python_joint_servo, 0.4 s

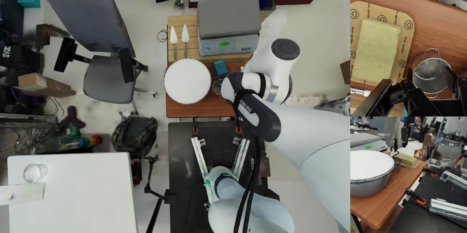R joints 4 3 -10 -137 0 140 -25, 494 -48 165, -1 1 -100, -33 94 1, 49. Camera 298 204 844, 8 8 -99, 0 -100 -8
arm.servo_j([0.075, 0.059, -0.173, -2.388, 0.008, 2.447, -0.441])
arm.gripper.move(0.049)

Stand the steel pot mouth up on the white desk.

arm.servo_j([0.075, 0.195, -0.164, -2.278, 0.056, 2.482, -0.489])
arm.gripper.move(0.050)
